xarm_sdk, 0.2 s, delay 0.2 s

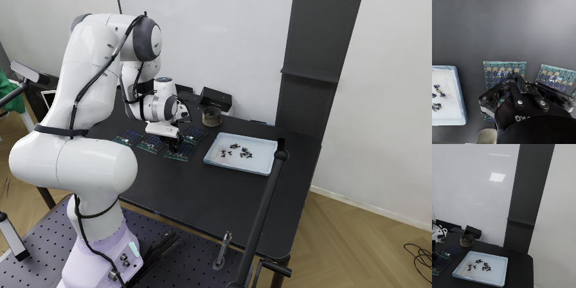R 566 143 19, 0 0 -100, -9 100 0, 16. Camera -285 -437 862, 71 31 -63, 39 -92 -1
arm.set_servo_cartesian([566.2, 143.0, 18.9, -179.9, 0.1, -175.0])
arm.set_gripper_position(158)

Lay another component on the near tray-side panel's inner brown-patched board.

arm.set_servo_cartesian([566.2, 143.0, 18.9, -179.9, 0.1, -175.2])
arm.set_gripper_position(336)
